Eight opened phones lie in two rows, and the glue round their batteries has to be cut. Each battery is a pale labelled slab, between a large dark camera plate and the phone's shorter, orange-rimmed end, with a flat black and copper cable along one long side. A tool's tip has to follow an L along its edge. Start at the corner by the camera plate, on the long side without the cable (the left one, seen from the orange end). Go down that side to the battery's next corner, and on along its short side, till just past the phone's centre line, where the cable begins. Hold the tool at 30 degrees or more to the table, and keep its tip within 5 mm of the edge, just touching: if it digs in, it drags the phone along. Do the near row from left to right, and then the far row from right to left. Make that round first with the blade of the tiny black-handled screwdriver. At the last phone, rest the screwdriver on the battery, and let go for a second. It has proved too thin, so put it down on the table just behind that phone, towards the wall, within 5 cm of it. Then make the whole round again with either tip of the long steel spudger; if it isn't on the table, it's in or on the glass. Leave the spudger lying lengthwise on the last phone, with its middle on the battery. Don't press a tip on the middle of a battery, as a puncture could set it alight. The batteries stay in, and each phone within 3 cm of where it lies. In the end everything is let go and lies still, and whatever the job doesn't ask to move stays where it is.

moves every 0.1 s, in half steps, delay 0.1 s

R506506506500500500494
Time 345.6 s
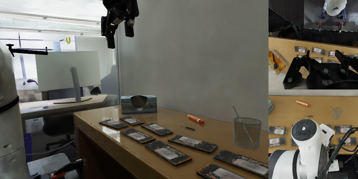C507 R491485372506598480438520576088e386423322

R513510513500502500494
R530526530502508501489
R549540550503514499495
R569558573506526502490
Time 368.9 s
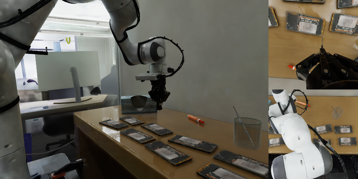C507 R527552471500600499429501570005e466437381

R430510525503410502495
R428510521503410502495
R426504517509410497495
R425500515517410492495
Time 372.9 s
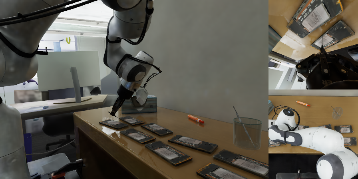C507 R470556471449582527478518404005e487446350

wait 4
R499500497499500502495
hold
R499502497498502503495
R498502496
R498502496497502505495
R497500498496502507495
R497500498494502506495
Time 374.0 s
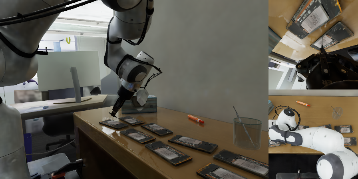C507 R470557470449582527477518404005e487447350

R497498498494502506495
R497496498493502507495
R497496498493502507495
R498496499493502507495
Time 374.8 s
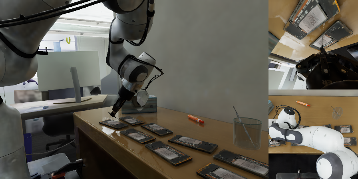C507 R470557470446580525475513404005e487448351

R499502497498500503495
R499502497495500504495
hold
R501502498
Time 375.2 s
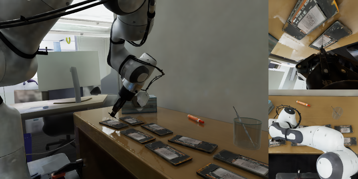C507 R470557470444580523475510404005e488448352

R501502498498502503495
hold
R499502497498502503495
R497504501
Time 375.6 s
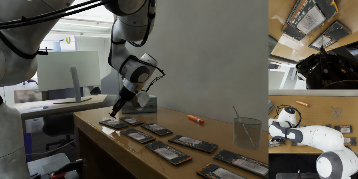C507 R470558469443579523474509404005e488449352

R496504502
R492504509498500503495
R489504512
R483504518
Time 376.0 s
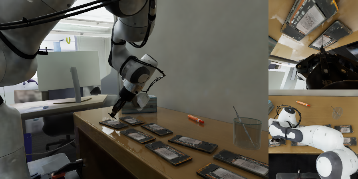C507 R469558470443579522474508404005e488449353

R479504520496498502495
R477504523
R475504526
R475504526
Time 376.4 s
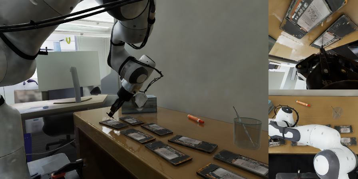C507 R466558474442579521475506403005e488450356

R475502526499498502495
R477502528499500502495
R478502529498500503495
R479502527
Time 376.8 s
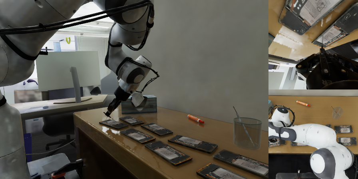C507 R461558477441578519475505403005e488451360

R479502527
R483502522
R485502519497500501495
R490502515
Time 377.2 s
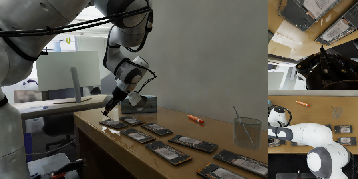C507 R458558481440578518476504403005e488452363

R492502512
R494502508
R497502505
R499502502
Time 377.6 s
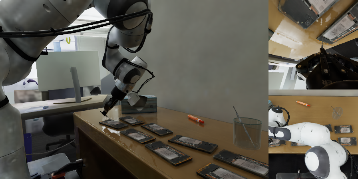C507 R457558483440578518476504403005e488452365

R498502499499500502495
R496500492495498504495
R492500487492496504495
R485500483491496506495
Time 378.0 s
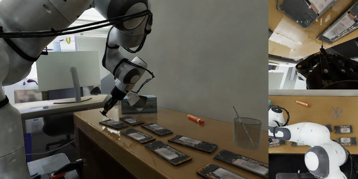C507 R456558482439577516477501403005e488453366

R482500480488496507495
R478500478488496507495
R478500478488494507495
R482500480489496505495
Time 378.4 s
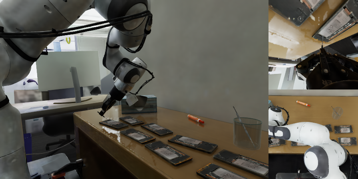C507 R453558479436576510479495402005e487453366

R484500484491496506495
R492488490495498504495
R496478495
R506472492
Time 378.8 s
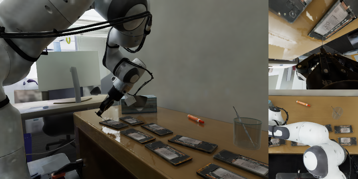C507 R451557477433574506481491402005e487453367

R507468486498502499495
R526466457501510496495
R543466430502516494495
R562470390504522491495
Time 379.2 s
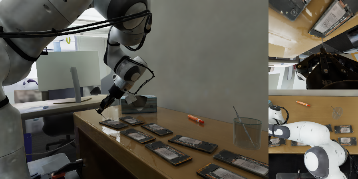C507 R453553476433574508478491403005e487450362

R574480362506528487495
R581494347510532482495
R580504339509534480495
R577516340507534478495
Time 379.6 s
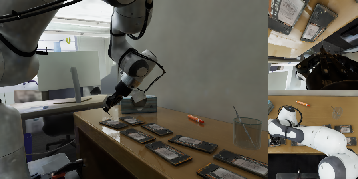C507 R468549455437575522461495408005e482442341

R573524342506532477495
R562534361505528479495
R552538380503524481495
R532538418502516482495
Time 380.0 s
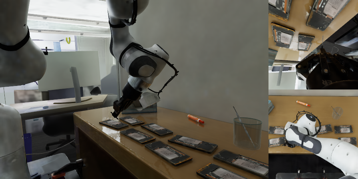C507 R478552437445577532448499414005e476437326

R516536448503510485495
R505526475502504487495
R499520487502500487495
R501514491501498488495
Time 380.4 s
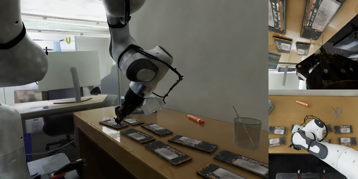C507 R480555432448578535444500417005e473436321

R502512489501498488495
R504512491501498488495
R504512491501498488495
R501510491500498490495
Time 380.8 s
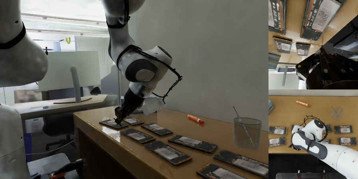C507 R480556432450579535445502417005e472435322

R501506491500500493495
R499502494
hold
R499496502
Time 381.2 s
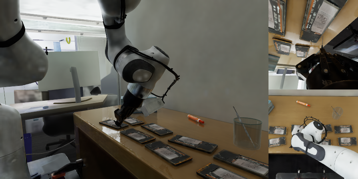C507 R481557430452581534445503417005e471433322

R501494503
R499496504
R499496504
R498498503
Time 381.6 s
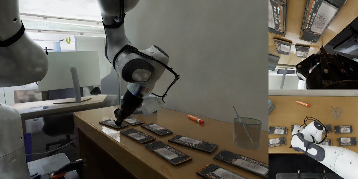C507 R481556430452581535445503417005e471433322

R498498503
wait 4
R499500502501498503495
hold
R499502502502496501495
hold
hold
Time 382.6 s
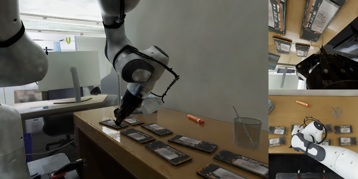C507 R480556431452580536445504417005e471434322

R504504498500496500495
R504504498
R504504498500494500495
hold
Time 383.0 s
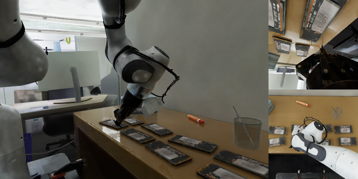C507 R480556431451580536446505416005e471434321

R500502500
R500502500499496502495
hold
R500502500502496501495
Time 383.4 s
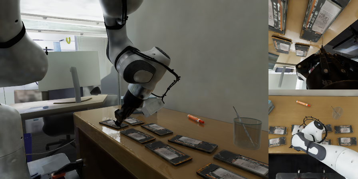C507 R480557431450579534448504415005e472435322

hold
R500502500
hold
R498502499502496501495
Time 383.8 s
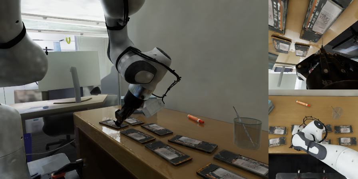C507 R480557431449579535449505414005e473436322

hold
R500502500
hold
R500502500500496500495
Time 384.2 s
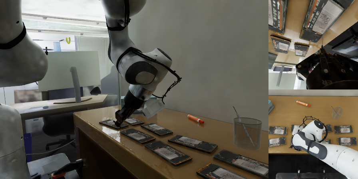C507 R480557431449579534450505413005e474436322

R501502498
R505502496
R507504493
R508504491
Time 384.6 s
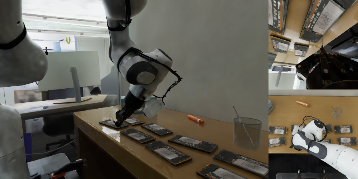C507 R481558430448579533451505413005e474436322

R510504485499500502495
R512504482498498503495
R517502478497498505495
R521500473496496507495
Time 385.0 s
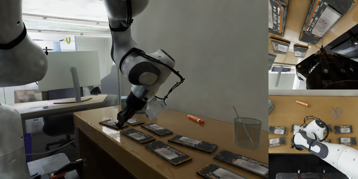C507 R482558428447578532452503412005e474437321

R523498470496496507495
R525498471496496507495
R525498471494496506495
R523498470494496506495
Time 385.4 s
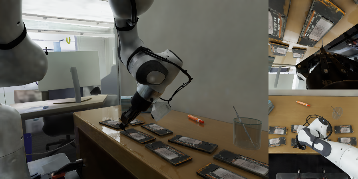C507 R487558422443577528454498411005e475437321

R522498471495496504495
R522498471497496505495
R520500475497498505495
R519500479
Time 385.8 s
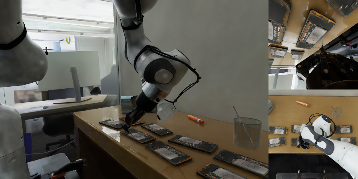C507 R490558418441577526455495411005e475438320

R513500485498498503495
R511500488
R506500492
R504500493
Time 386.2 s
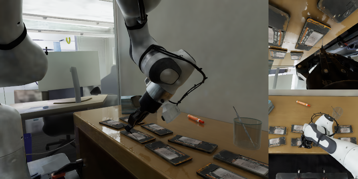C507 R492558416440576525456494411005e475438320

R504500498
R504500501
R508500506
R512498511
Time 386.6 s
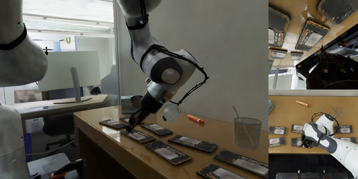C507 R493558416440576524456494411005e476439320

R518498517503498499495
R523498520
R525500520
R527500521504498501495
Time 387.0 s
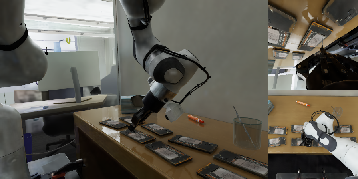C507 R496558418440576525456495410005e477440321

R524500518
R520498516
R514486512
R507474507
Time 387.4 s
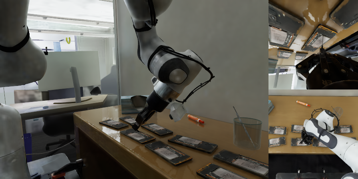C507 R499558420440576525457496410005e479442322

R504468501500502500495
R502464497501508498495
R507460471501524498495
R511458445501540498495
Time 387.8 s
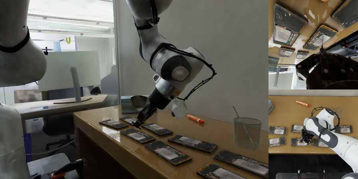C507 R501554421441576527456497410005e477440320

R518472406499556494495
R521488379496566492495
R517514381494568491495
R511534394492564490495
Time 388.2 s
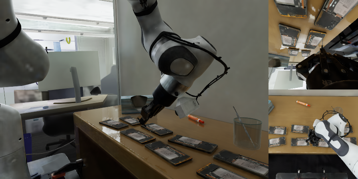C507 R507550406451575544433499425005e467436310

R503542432493550493495
R495542465493536493495
R492528490493522496495
R494518498493514496495
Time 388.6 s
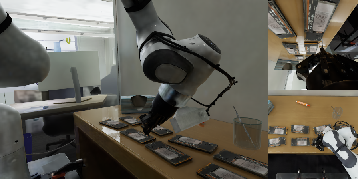C507 R508555398461576552421501439005e459433305

R497512498493510496495
R498510496493510496495
R498510496492510497495
R497508498494510498495
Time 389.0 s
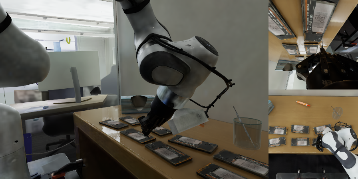C507 R508555398463577552419501441005e458432306

R495508497494508498495
R497504498495504497495
hold
hold
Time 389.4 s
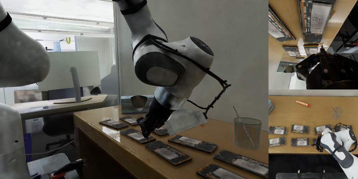C507 R507557397465579551418500443005e457431308

hold
hold
hold
hold
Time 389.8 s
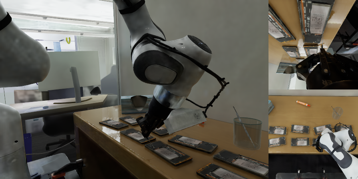C507 R507556397465579550418500443005e457430309

hold
R499498504
R499498504
R499498504
R499500504
R501500503503498502495
hold
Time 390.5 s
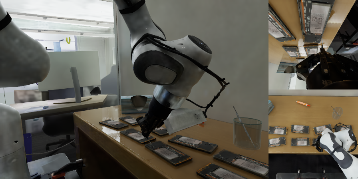C507 R507556397465579551418500443005e457430308

R501502498
R502504497
R503504495501496503495
R503504495
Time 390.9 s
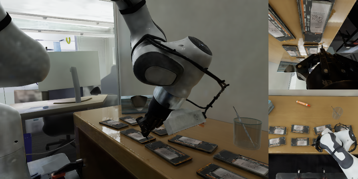C507 R507556398465578552417500444005e457431307

R502502497501494503495
R500500500501494503495
R500500500502494501495
hold
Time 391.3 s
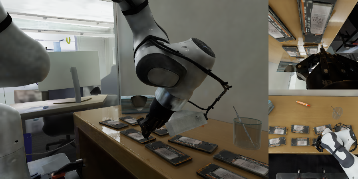C507 R507557397463577552419500442005e458432307

hold
R498502499500496500495
hold
R498502499501498503495
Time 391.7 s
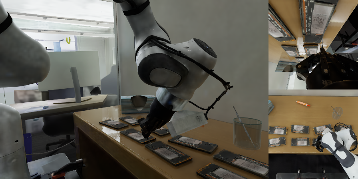C507 R507557397462577551420500440005e459432307

hold
R500502500
R500502500502498501495
hold
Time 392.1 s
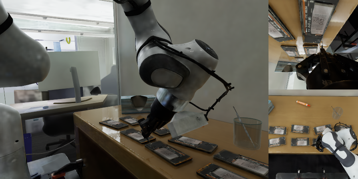C507 R507557397461576551420499440005e460433307

hold
R500502500502498501495
R501502498
R505502496
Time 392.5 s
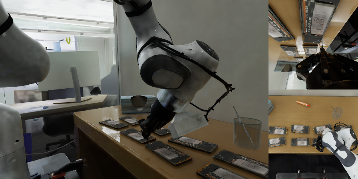C507 R507557397460576551421499439005e460433306

R506502494
R507504490
R509504487
R511504481
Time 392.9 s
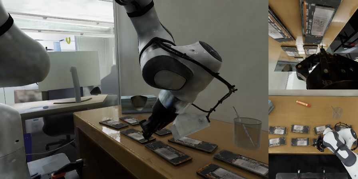C507 R508558396460576551421499439005e461434306

R514502476499498502495
R516500472
R518500469
R520500467498498503495
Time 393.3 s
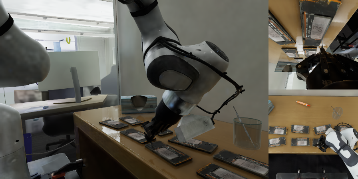C507 R510558392459576551421499438005e461434305

R520500467
R521500469
R520500470
R519500472499498502495
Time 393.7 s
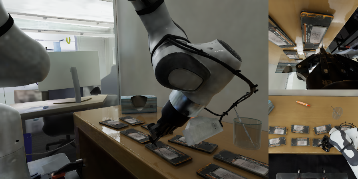C507 R513558387458576550422497438005e461435304

R518500473
R516500477
R512500482
R509500487
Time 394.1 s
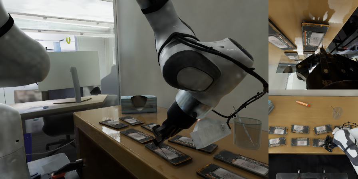C507 R516558382457576549422496437005e461436304

R506500492
R503500495
R504500498
R504500501
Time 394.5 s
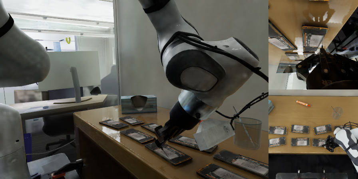C507 R517558381457576549422496437005e462436304

R508500506
R513500509
R520498513502498497495
R525498517
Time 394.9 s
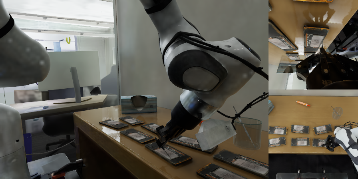C507 R518558382457576549422497437005e463437304

R528498519504498498495
R529500517504498498495
R526500515
R523500516506498499495
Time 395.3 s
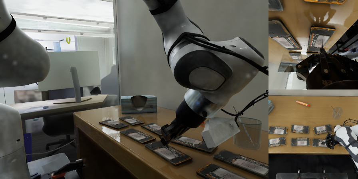C507 R523558384458576550423499436005e465438304

R515488510
R508476506
R511468498502504501495
R515464496500510500495
